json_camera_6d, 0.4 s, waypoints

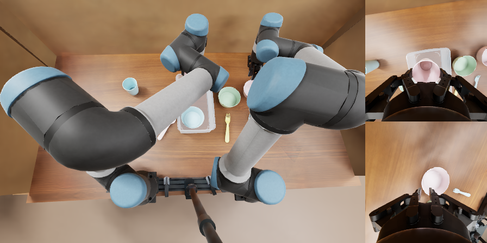R 364 -244 931, 7 51 86, 27 82 -51, 24. L 46 -225 844, 0 30 95, 99 11 -3, 73. Camera 918, 0 -30 -95
{"right": {"position": [0.364, -0.244, 0.931], "rotation": [0.961, -0.264, 0.083, 0.269, 0.819, -0.507], "gripper": 0.024}, "left": {"position": [0.046, -0.225, 0.844], "rotation": [0.113, -0.946, 0.303, 0.994, 0.108, -0.031], "gripper": 0.073}}

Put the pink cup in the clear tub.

{"right": {"position": [0.375, -0.246, 0.939], "rotation": [0.962, -0.261, 0.082, 0.265, 0.818, -0.510], "gripper": 0.024}, "left": {"position": [0.046, -0.225, 0.844], "rotation": [0.113, -0.947, 0.302, 0.994, 0.108, -0.032], "gripper": 0.033}}
